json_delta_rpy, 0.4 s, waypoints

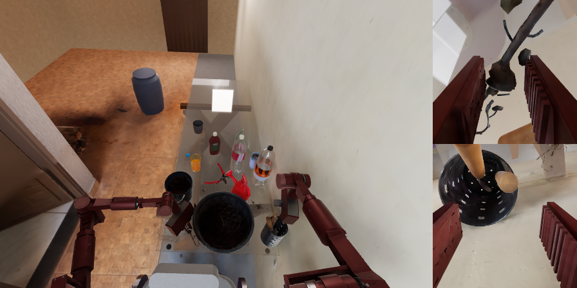R 360 -381 296, 9 -2 -100, 98 -18 9, 45. L 363 70 17, -18 -29 -94, 87 -50 -1, 22. Camera -41 -58 1160, 68 -1 -73, 2 -100 3

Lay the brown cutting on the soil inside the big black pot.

{"left": {"rotation": {"roll": 0.0, "pitch": -0.1, "yaw": 0.1}, "grip": 0.07}}
